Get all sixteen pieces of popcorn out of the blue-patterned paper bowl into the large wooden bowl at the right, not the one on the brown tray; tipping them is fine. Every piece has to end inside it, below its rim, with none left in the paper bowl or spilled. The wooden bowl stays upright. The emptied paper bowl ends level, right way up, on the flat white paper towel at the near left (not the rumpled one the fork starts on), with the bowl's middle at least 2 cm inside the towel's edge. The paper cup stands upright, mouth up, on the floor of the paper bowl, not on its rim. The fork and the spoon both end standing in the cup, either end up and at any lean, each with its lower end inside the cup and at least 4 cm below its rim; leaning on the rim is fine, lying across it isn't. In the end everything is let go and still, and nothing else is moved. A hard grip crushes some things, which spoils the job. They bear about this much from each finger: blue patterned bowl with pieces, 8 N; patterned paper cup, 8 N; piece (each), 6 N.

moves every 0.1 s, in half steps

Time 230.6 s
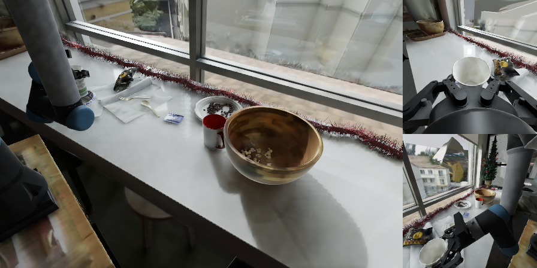C542 R368612458475550583596499529079

R462554506
R476558506
R490554502
R494548502
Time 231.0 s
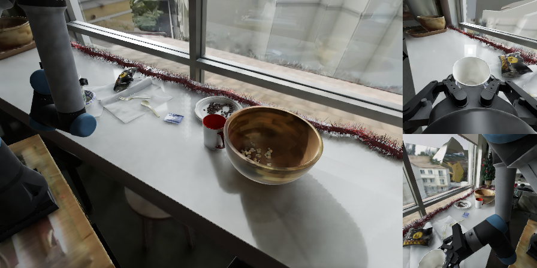C542 R364621458474551582595500531079

R498536500
R498530502
R500520502
R500514502
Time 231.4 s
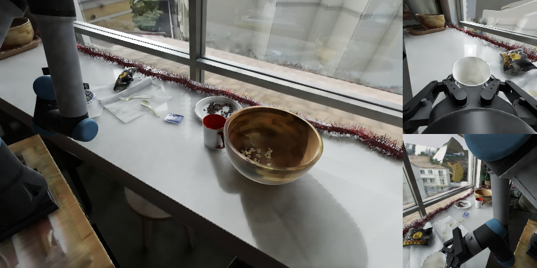C542 R364626458474551582595500531079

R500508502
R500506502
R500504502
R500504500
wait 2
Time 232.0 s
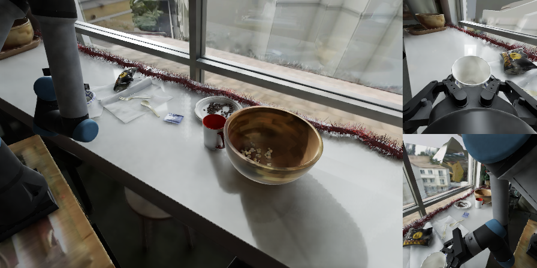C542 R364627458474551582595500531079

hold
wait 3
R498500500500500500506
R500500500500500500506
R500498496500500500506
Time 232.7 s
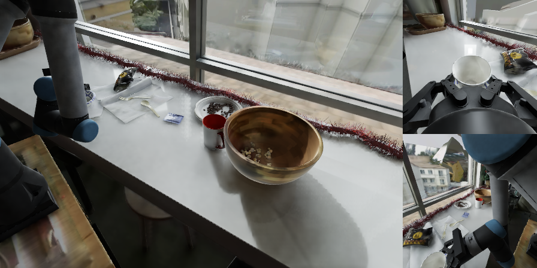C542 R364627458474551582595500531084

R502496492
R506486478
R512478468
R520466448
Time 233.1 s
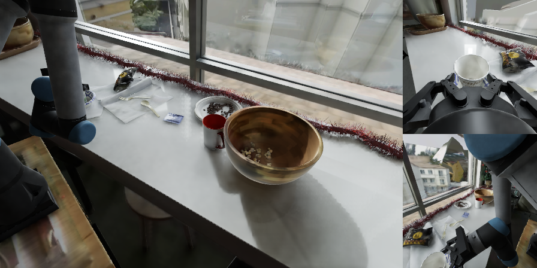C542 R365625455474551582595500531085

R526458438
R546454434498498498500
R564456442496496498500
R590464458492492494500
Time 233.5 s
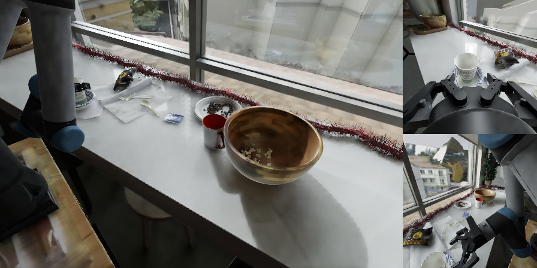C542 R372618444473553581595500532085

R604470473488490494500
R614474483486488492500
R616476485486488492500
R622480487486488490500
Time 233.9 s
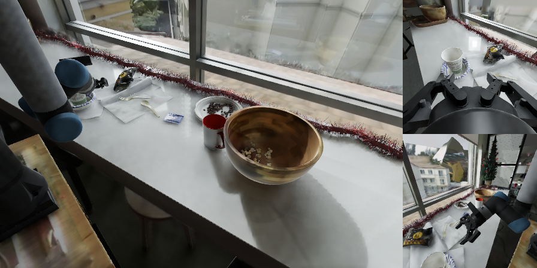C542 R394614440470561573592499539085

R630482489486486490500
R642490487482484488500
R650496485480482486500
R656502485478482486500
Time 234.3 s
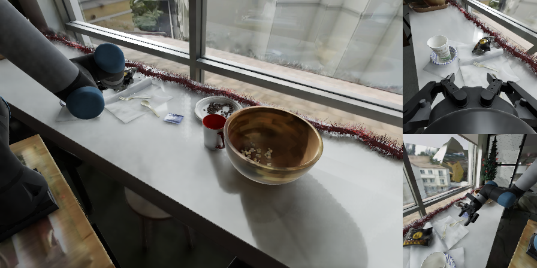C542 R420613437467572562587498549085

R658504485478482486500
R658506483476480486500
R658508483476480486500
R630520491478484488500
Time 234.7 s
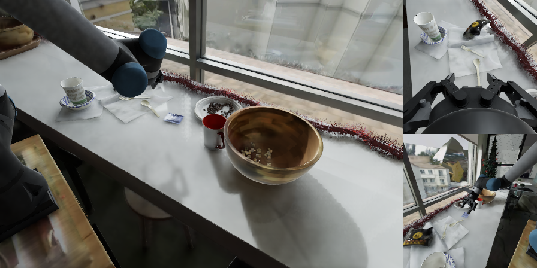C542 R448614435468583546580498560085

R604532499482486490500
R554548510488492494500
R524554518494494498500
R496546518
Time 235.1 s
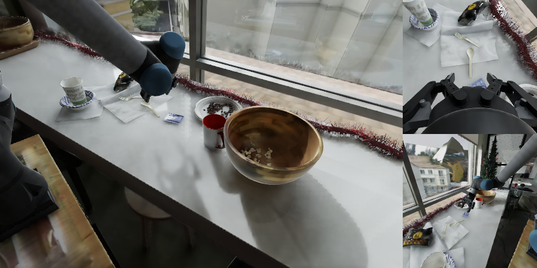C542 R458622437468587538577500564084

R494532514
R494514506
R496508502
R496502498
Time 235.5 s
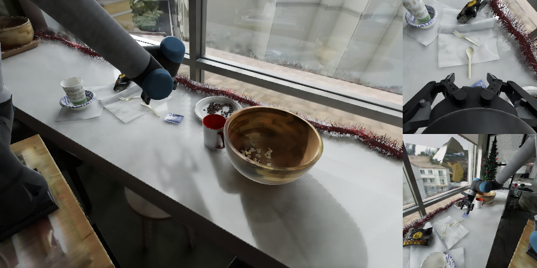C542 R458625438468587538577500564084

hold
hold
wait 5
R498504504500500500460
R494508508500500500460
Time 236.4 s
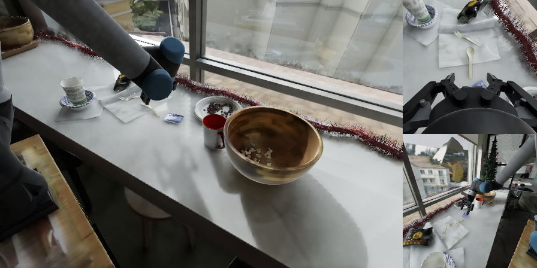C542 R457626438468587538577500564077

R486526516500500500460
R480540522500500500460
R474556528500500500475
R472562530500500500486
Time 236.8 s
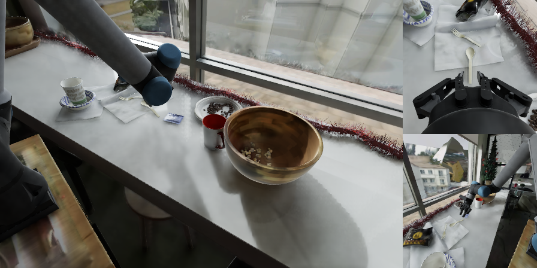C542 R454633442469587538577499564033

R474560526500500500495
R478556522
R484542516
R486534514
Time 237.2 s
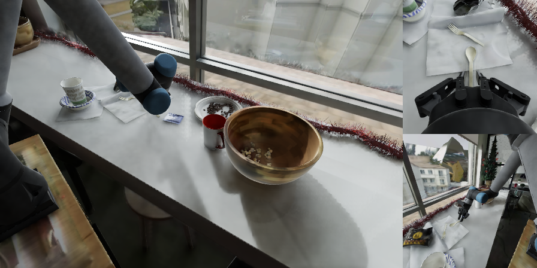C542 R450642446469587539577499564030

R492520508
R496514506
R500506504
R500504504
